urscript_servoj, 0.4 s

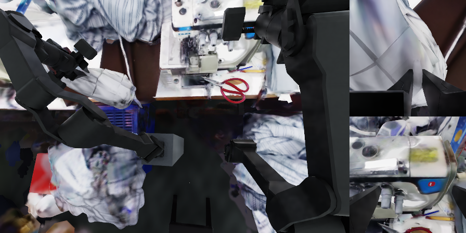R joints 1 70 74 -43 -1 1, 355 -153 285, 77 2 -63, 1 -100 -2, 86. L joints 43 103 99 -74 2 -4, 280 412 179, 18 11 -98, 72 -69 5, 8. Camera 35 2 615, 18 13 -97, 4 -99 -13
servoj([0.0185, 1.2151, 1.2895, -0.7578, -0.0087, 0.0137]) # right
rq_move(0) # right
servoj([0.7507, 1.8039, 1.7331, -1.2937, 0.0390, -0.0691]) # left
rq_move(232) # left

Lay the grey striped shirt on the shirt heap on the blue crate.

servoj([0.9662, 1.7005, 1.7805, -1.3516, 0.0927, -0.0636]) # left
rq_move(255) # left
